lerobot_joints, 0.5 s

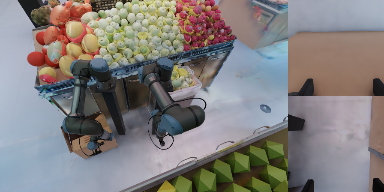R joints -250 -175 -128 32 89 -89, -338 -214 655, 0 -1 -100, -94 -33 0, 87. L joints 82 -213 -68 -5 82 -28, -282 448 318, 27 11 -96, -36 93 0, 88. Camera -745 -70 1891, 59 -1 -80, -1 -100 0
{"right_j1.pos": -250.0, "right_j2.pos": -174.7, "right_j3.pos": -127.7, "right_j4.pos": 31.6, "right_j5.pos": 88.7, "right_j6.pos": -89.5, "right_grip.pos": 99, "left_j1.pos": 82.1, "left_j2.pos": -212.8, "left_j3.pos": -67.9, "left_j4.pos": -5.4, "left_j5.pos": 82.1, "left_j6.pos": -28.0, "left_grip.pos": 100}

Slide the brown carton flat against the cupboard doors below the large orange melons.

{"right_j1.pos": -250.0, "right_j2.pos": -174.7, "right_j3.pos": -127.7, "right_j4.pos": 31.6, "right_j5.pos": 88.7, "right_j6.pos": -89.5, "right_grip.pos": 100, "left_j1.pos": 80.2, "left_j2.pos": -212.8, "left_j3.pos": -70.8, "left_j4.pos": -2.7, "left_j5.pos": 81.2, "left_j6.pos": -30.3, "left_grip.pos": 100}
